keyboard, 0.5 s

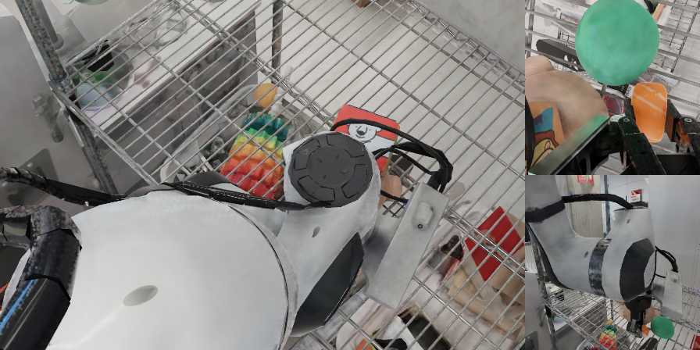R 97 809 316, 12 98 19, -47 22 -85, 31. Camera 837, 0 89 46, 100 0 0

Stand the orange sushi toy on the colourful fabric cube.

> d5 r97 w16 x31
